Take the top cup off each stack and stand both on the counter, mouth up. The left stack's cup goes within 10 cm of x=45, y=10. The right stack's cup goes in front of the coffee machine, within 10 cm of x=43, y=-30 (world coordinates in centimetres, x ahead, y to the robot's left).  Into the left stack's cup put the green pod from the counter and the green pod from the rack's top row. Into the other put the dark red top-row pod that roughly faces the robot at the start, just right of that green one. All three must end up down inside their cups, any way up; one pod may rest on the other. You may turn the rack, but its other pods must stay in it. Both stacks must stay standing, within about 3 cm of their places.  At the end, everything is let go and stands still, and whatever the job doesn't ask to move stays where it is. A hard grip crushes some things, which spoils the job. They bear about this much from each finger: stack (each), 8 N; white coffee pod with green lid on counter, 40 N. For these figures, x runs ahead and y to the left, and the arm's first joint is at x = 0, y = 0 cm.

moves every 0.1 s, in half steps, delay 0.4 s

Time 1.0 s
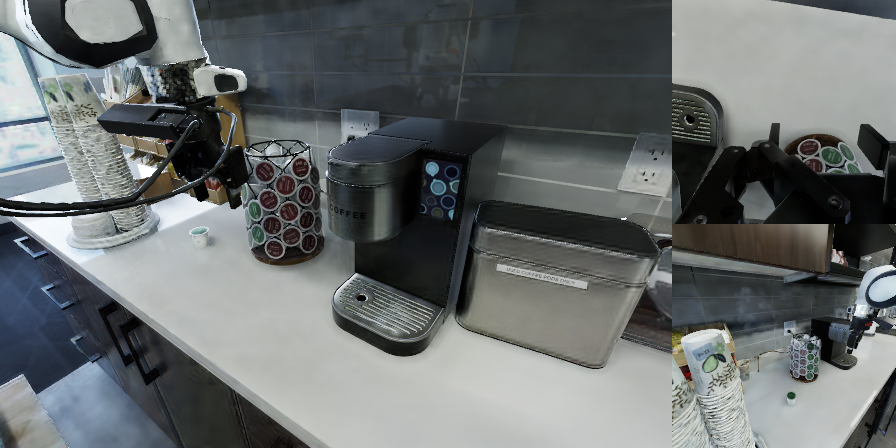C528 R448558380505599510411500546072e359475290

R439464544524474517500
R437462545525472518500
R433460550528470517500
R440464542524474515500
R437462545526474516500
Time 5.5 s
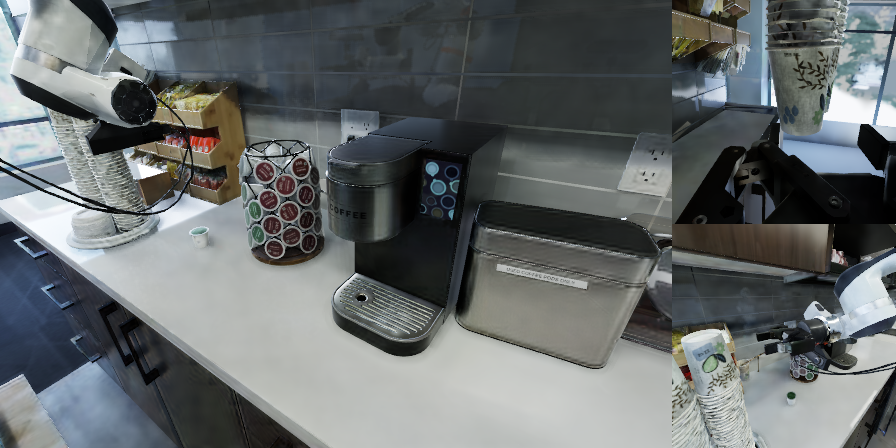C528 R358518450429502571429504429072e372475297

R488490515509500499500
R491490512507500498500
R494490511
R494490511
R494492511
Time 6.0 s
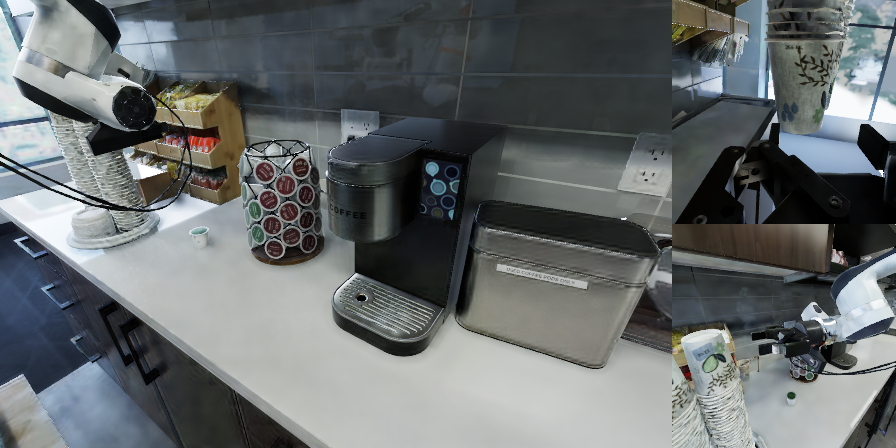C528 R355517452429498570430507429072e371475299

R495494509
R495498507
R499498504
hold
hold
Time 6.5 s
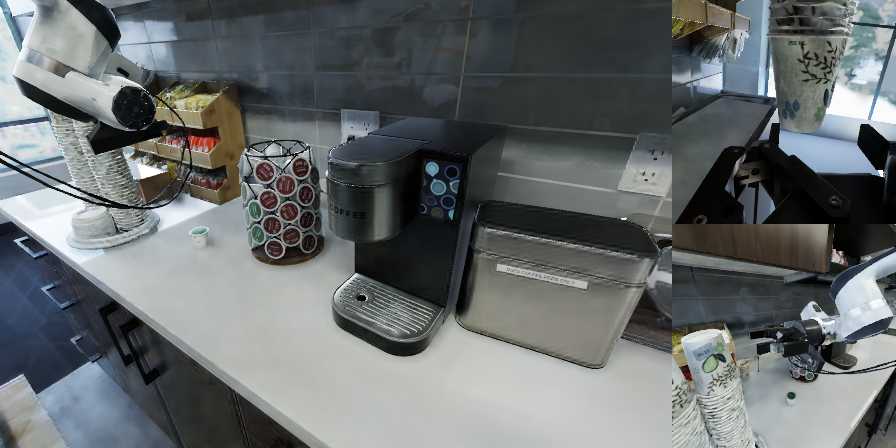C528 R355516453429497570430509429072e371475300

hold
hold
hold
R485488518510498512500
R468478535519498524500
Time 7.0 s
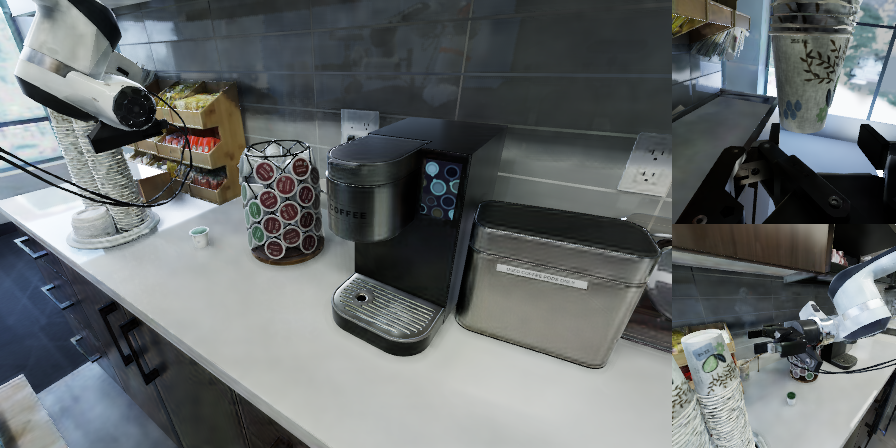C528 R354516454429496570430510429072e371475302

R454478556524496528500
R446488568522496527500
R448494568517496519500
R451496565512498513500
R459496555508498507500
R467494545505498504500
R478500532
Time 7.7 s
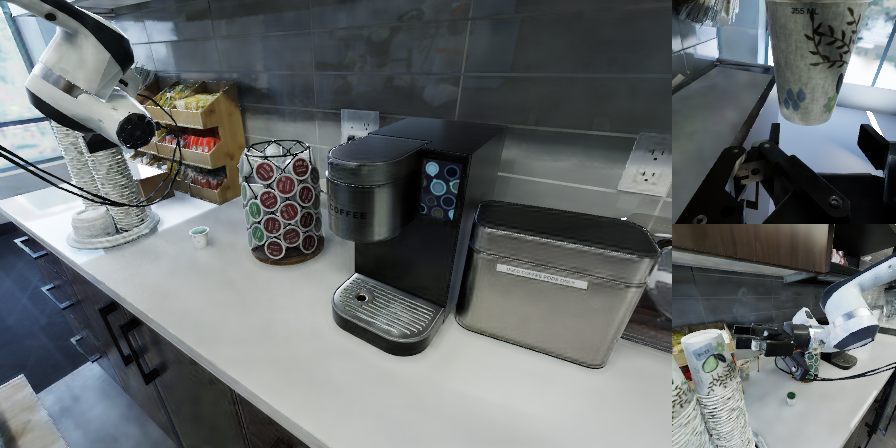C528 R348511460430476567430508429072e370476309

R486504522
R493520514
R497532509
R497542508
R500546506
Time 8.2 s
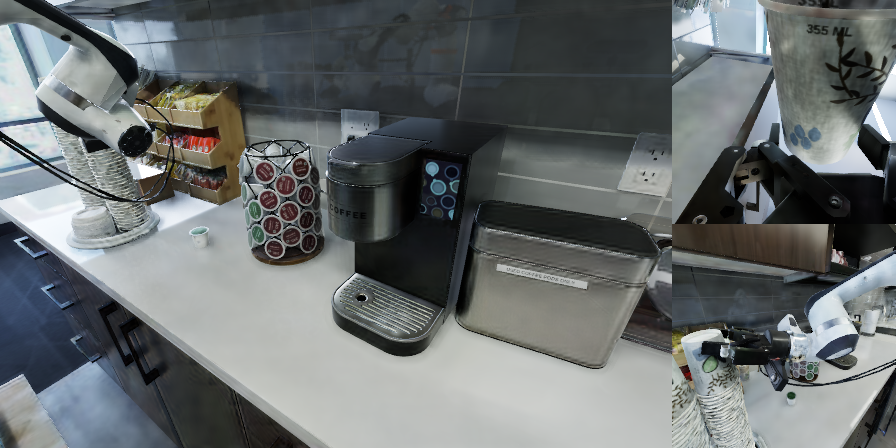C528 R341511468430470565430508429072e368478320

R503544503
R504540501
R507532498
R508524496
R508518495
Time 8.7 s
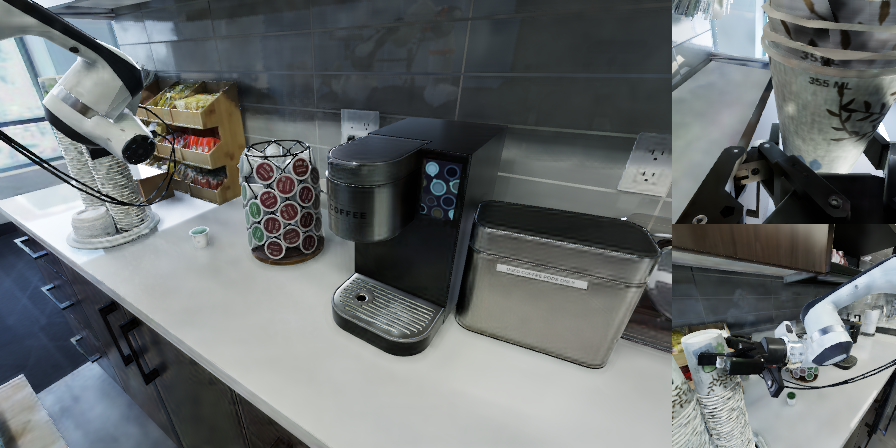C528 R339516470430470565430508429072e367479323

R508518495
R508516495
R508516495
R506500494
R506482494
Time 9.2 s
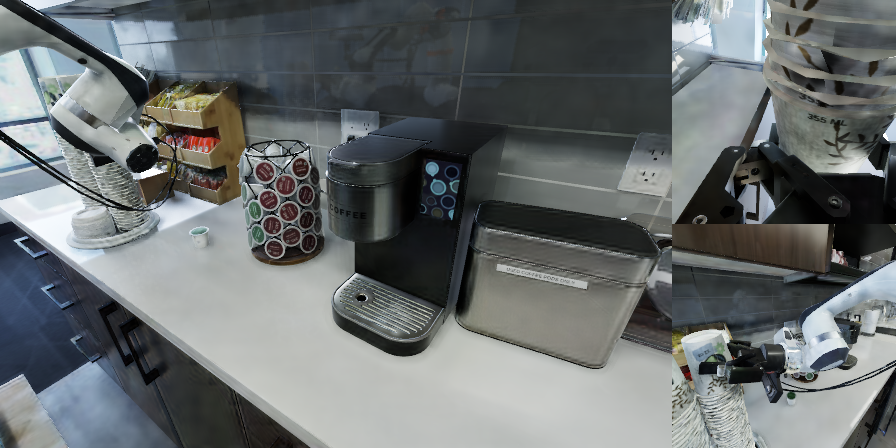C528 R339520471430469564431508428072e367480326

R503448491
R502416488
R501388485
R498372482
R495360479492500499500
R494356476492500497500
R495396479492498497500
R495442483492498497500
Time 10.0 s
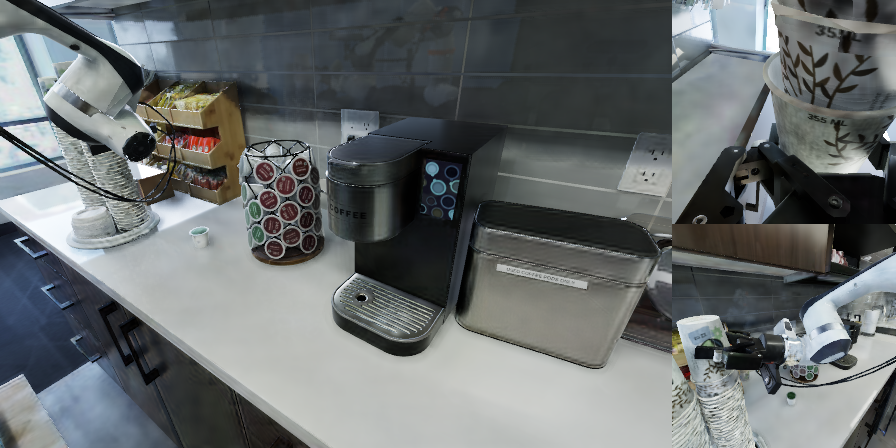C528 R340510471431467564430509429072e368479323

R497484490491498497500
R497506497491498497500
R497510497491498497500
R495510496491498497500
R497506497492498497500
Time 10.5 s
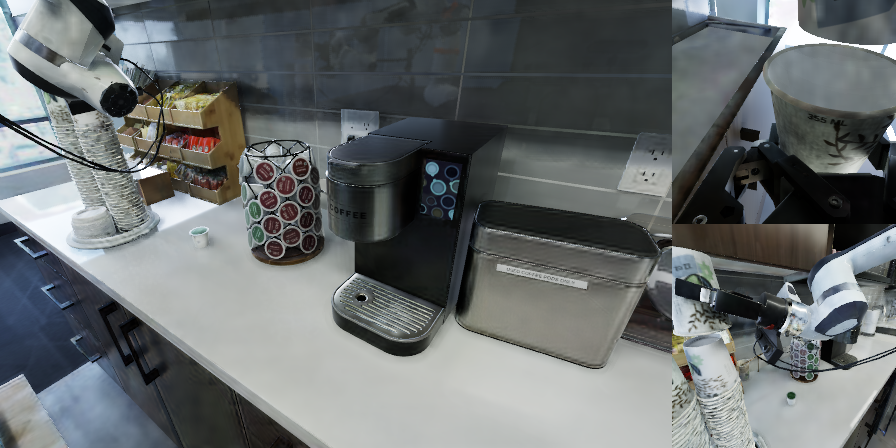C528 R340488468431466564429510430072e368476313

R499498496
R501494496
R501492496
R501494496
hold
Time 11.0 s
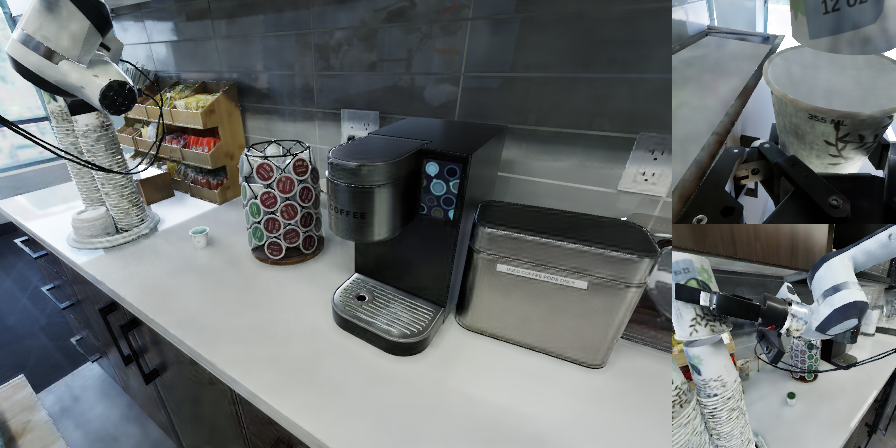C528 R339490468430469565430508429072e368476313

hold
hold
hold
R517496476499500497500
R535490455
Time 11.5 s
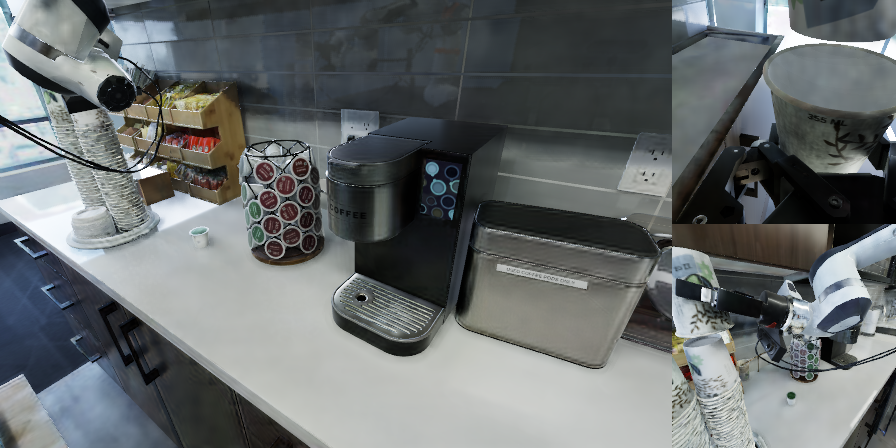C528 R339489468430470565430507429072e368476311

R552482432498500495500
R545482433
R553484430495498492500
R559490430490496488500
R567494433485496482500
R571510432480498478500
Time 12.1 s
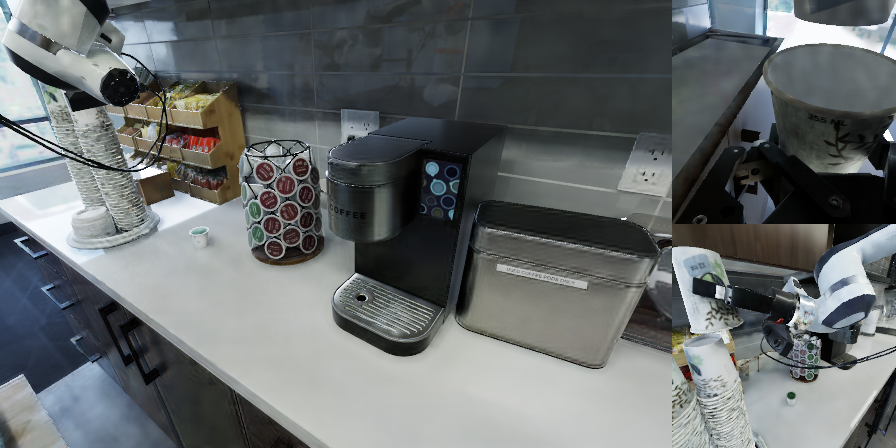C528 R344488464430473565430509429072e369476308

R569526433477498475500
R555534441478500477500
R553544442477500477500
R551552442475500476500
R544548450478500479500
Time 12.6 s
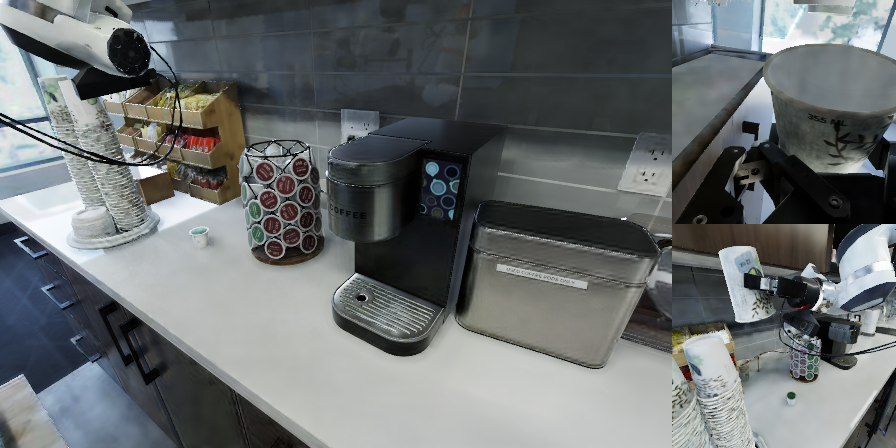C528 R356486453426488566433511427072e370475297

R546548449478500477500
R548554445475500474500
R539546452478500479500
R542548449476500479500
R543552445475498476500
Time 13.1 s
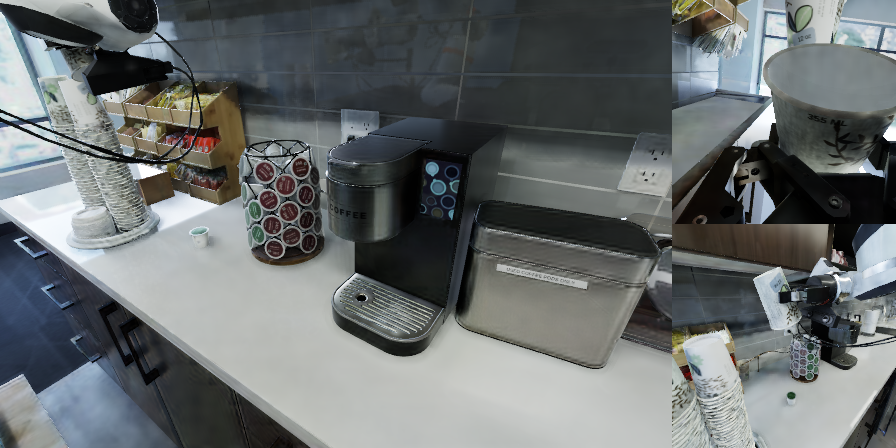C528 R367494444427512567434512426072e369476290

R532546452478498479500
R533546450476496479500
R534550446473496475500
R527542454477496481500
R530542453474496478500
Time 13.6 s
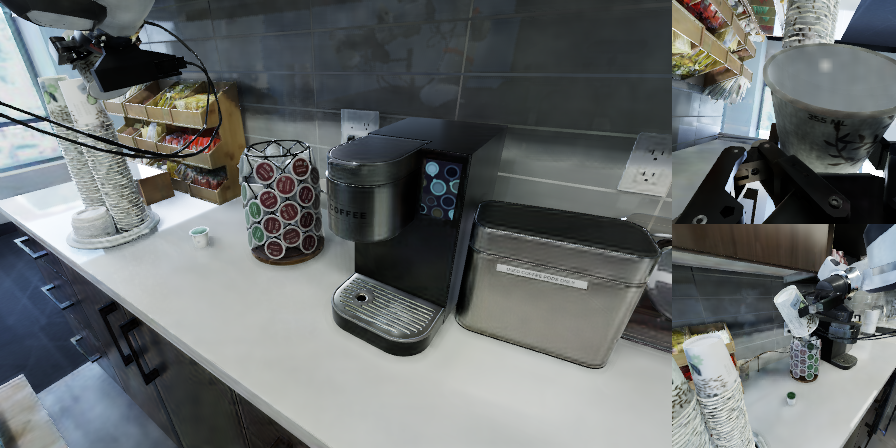C528 R377503436433536565434513426072e368476286

R535548451471496475500
R526540458475496480500
R530542458474498478500
R534548453472498477500
R526540458475498480500
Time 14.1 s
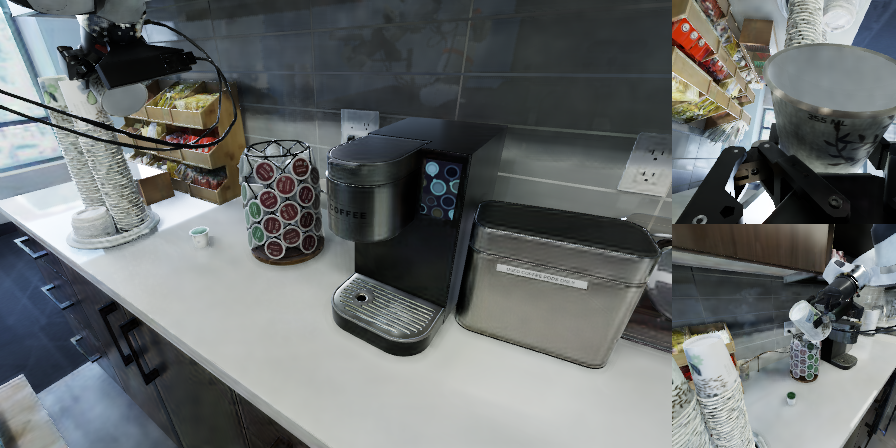C528 R386512428442556559436513425072e366476284

R529542455473498480500
R535548451470498476500
R528540457473496480500
R532544454473498480500
R535550449470498476500
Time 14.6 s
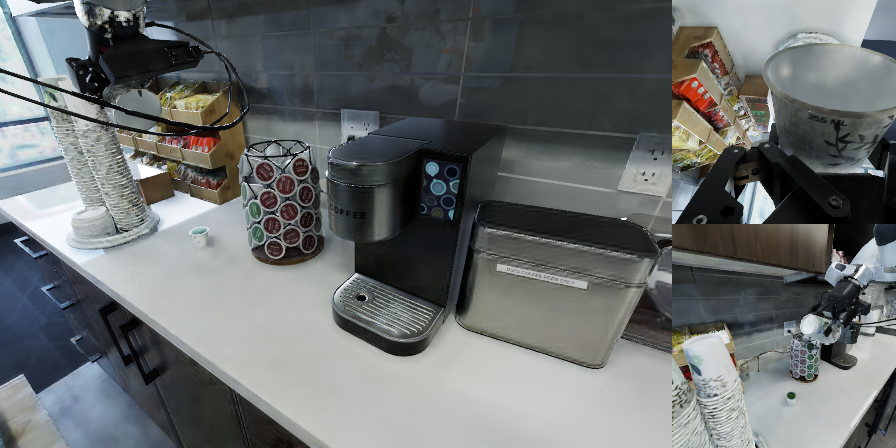C528 R395521421455574550436513424072e364476284

R529544455473498482500
R530550451471498481500
R535556449470498478500
R532554454473498482500
R532560452471500481500
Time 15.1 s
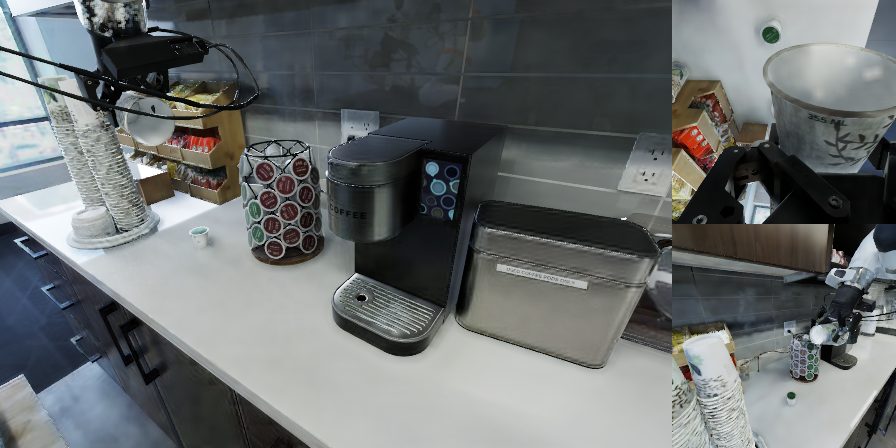C528 R404529413471588538438513423072e363476284

R536566447470500478500
R530560451471500481500
R533562450471500481500
R538566448470500478500
R535560451473502482500
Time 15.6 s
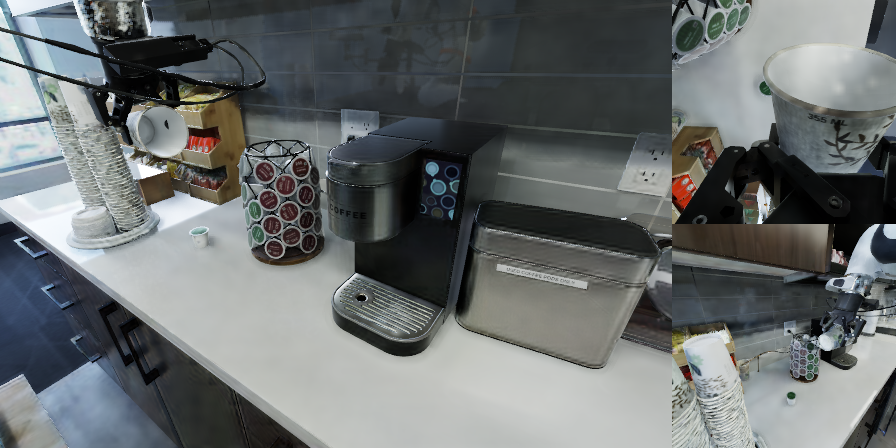C528 R413536405488596524439512422072e361476285

R537564450471502479500
R542568449470502476500
R538562454473500480500
R540566453474500478500
R546568451472502477500
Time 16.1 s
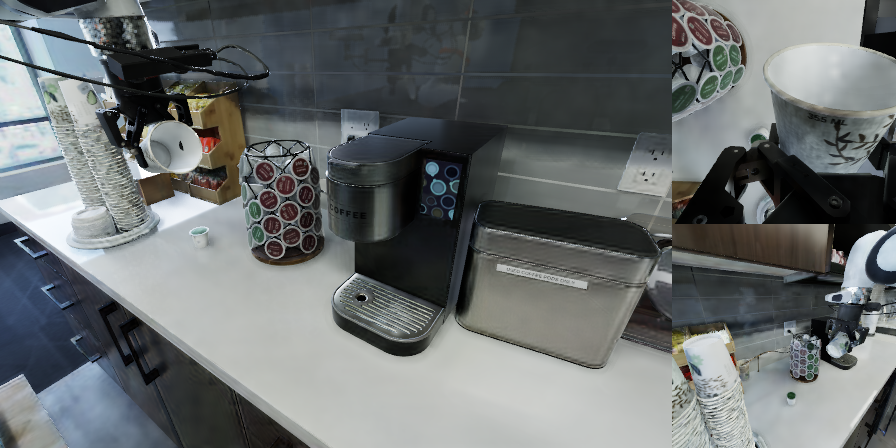C528 R421545397505600508440509420072e359476287

R540564455476502479500
R541566451474502478500
R544568448471502475500
R536560453475502480500
R539562450474500478500
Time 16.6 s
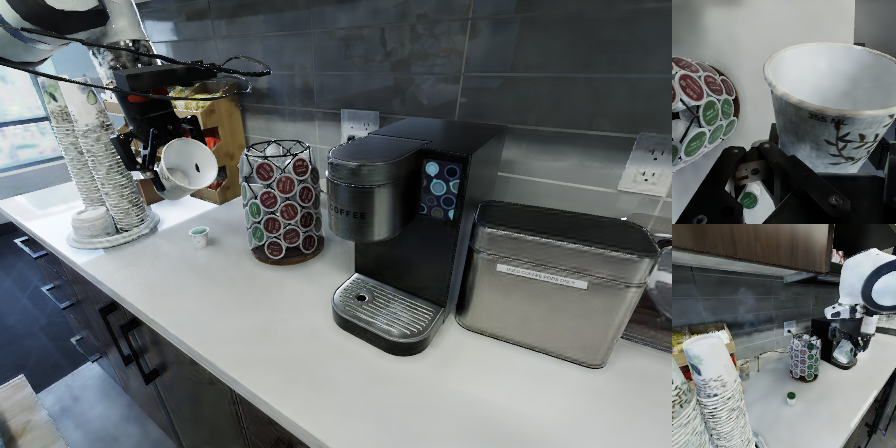C528 R431554388523597491441507420072e358476289

R545564446472500477500
R539558450476500479500
R541562447476500479500
R546562442474500478500
R544560442476500479500
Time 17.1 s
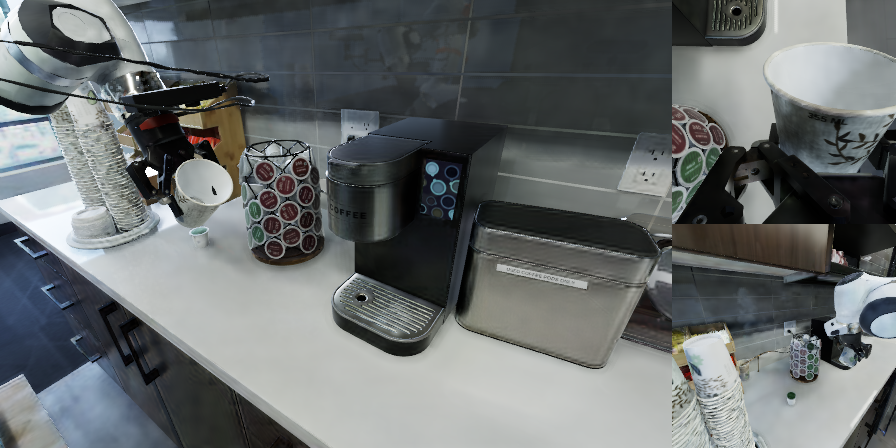C528 R440562380540589477442505419072e358475293

R548562439476500479500
R550562437477500477500
R554562434477498477500
R556564433478496477500
R557564429480496478500
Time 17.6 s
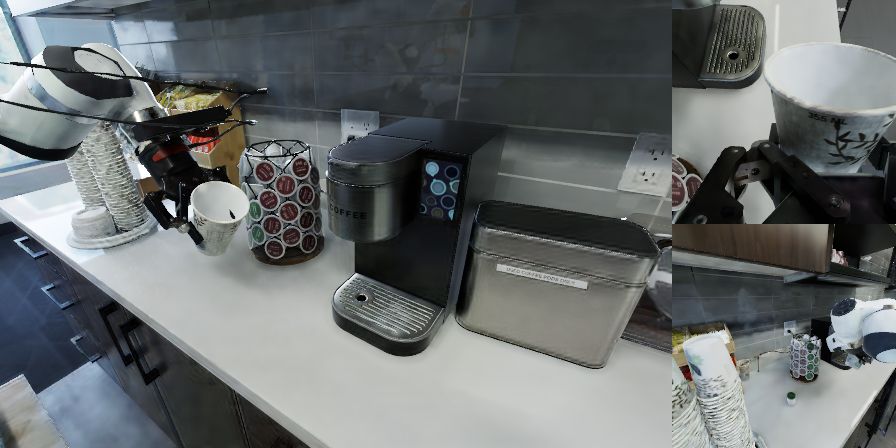C528 R450570371556576465443504418072e360475297

R558562427480496478500
R540550442484498486500
R540550442486496486500
R545548440486496484500
R555552431485494482500
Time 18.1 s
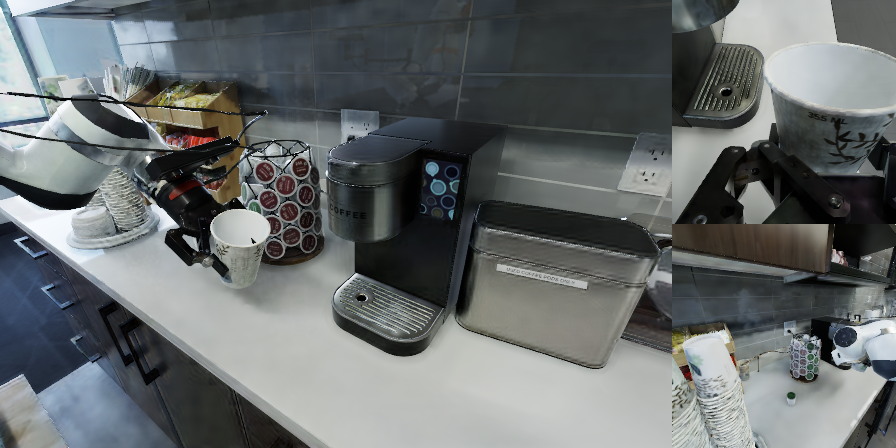C528 R462579361570559459447503415072e363475302

R543548439488496487500
R544554437488498487500
R546558438488496487500
R552562434486496484500
R541556438488498487500
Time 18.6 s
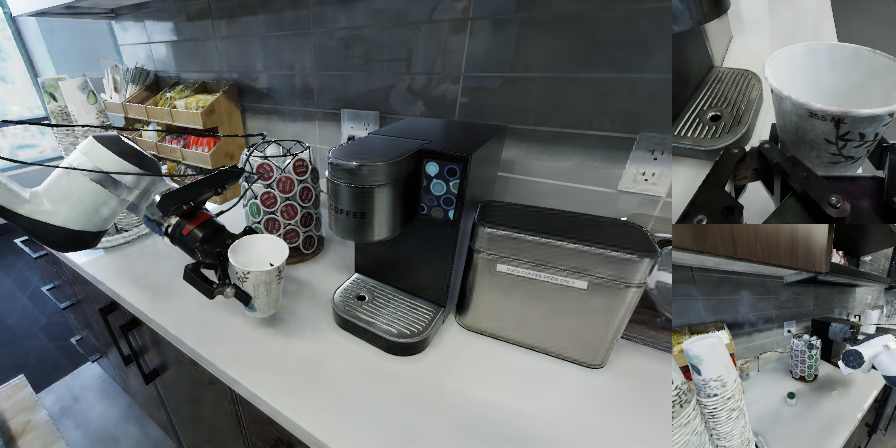C528 R472585352579545458452503412072e369475307

R535556445489502490500
R527550454491502490500
R525546460491502490500
R524540462491502490500
R523536466492504493500
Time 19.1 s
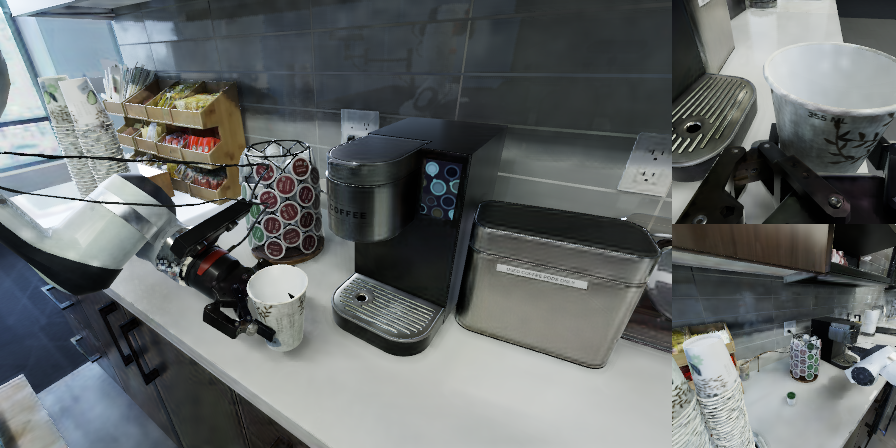C528 R481594344585536461458502409072e377477313

R520528469492504493500
R518522473493506495500
R515520476493506495500
R514520478493506495500
R514520478493504495500
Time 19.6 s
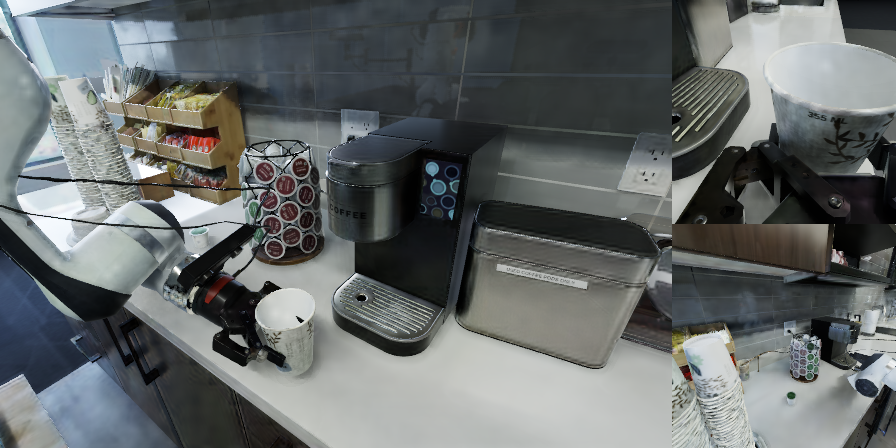C528 R484602340587531462460502408072e384480318

R513520477493504495500
R513514477495506496515
R510508478495506496515
R510504478495506496511
R510500478495506496500
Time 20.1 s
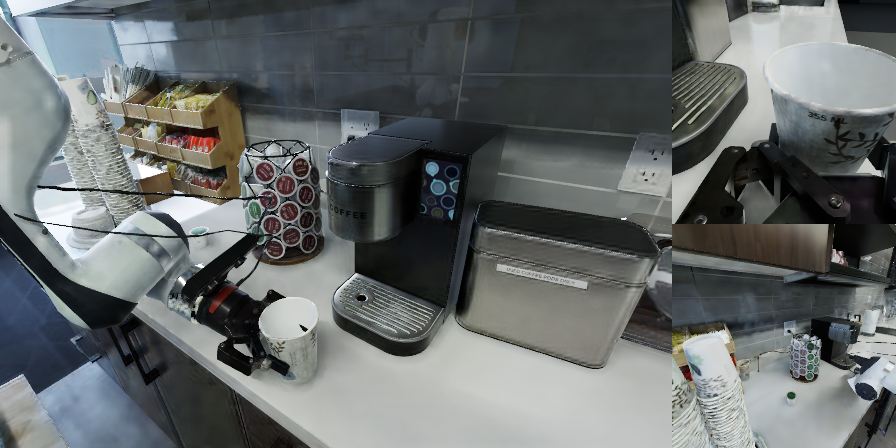C528 R485605339588530462460502408072e388482321

R508500477494506498500
R508500477494506498500
R507502481494504498500
R504502489
hold
